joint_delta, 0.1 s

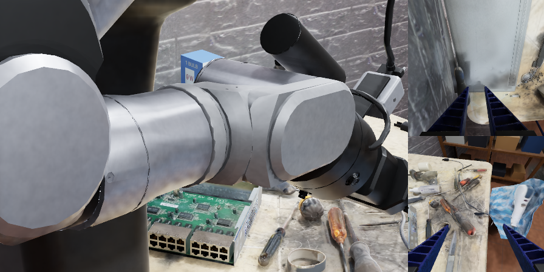R joints 48 -21 13 -143 -6 30 -89, 248 -226 177, 81 11 -57, 16 -99 4, 103. L joints 2 64 -8 -94 60 70 88, 256 470 77, 8 2 -100, -11 -99 -3, 31. Camera -301 -571 544, 57 70 -42, 78 -63 0

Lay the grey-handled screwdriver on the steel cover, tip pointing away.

L439488448422465555477499
